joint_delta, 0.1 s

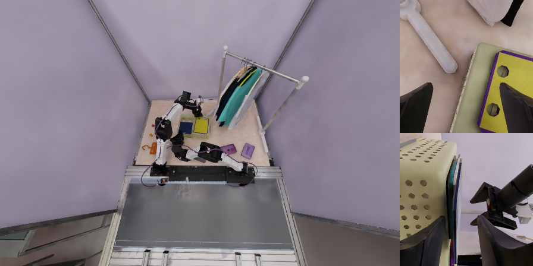R joints 76 145 90 53 66 -90, 293 173 102, 98 18 -3, 3 2 100, 40. L joints -21 133 119 -36 48 41, 490 3 140, 14 -85 -50, -99 -17 1, 79. Camera -164 -15 962, 47 3 -88, 1 -100 -3

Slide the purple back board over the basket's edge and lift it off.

R519494486515517513501 L512501527460514517501
